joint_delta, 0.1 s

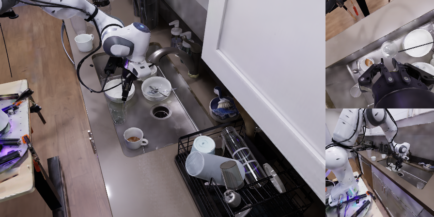R joints -10 34 2 -104 0 122 20, 569 -78 6, -28 6 -96, 44 89 -7, 37. Camera 404 -938 805, 26 65 -72, 93 -38 0

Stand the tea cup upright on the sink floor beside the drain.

R469585494610541432506499
